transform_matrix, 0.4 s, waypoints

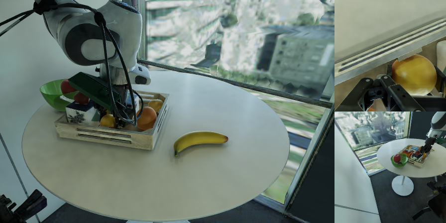R 514 26 38, -4 24 -97, -5 97 24, 58. Camera 166 -416 398, 72 48 -50, 57 -82 3
matrix: -0.998 -0.054 -0.044 0.514 -0.064 0.969 0.240 0.026 0.030 0.242 -0.970 0.038; gripper: 0.058

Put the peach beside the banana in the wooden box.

matrix: -0.998 -0.053 -0.034 0.524 -0.060 0.968 0.245 0.026 0.020 0.246 -0.969 0.035; gripper: 0.018
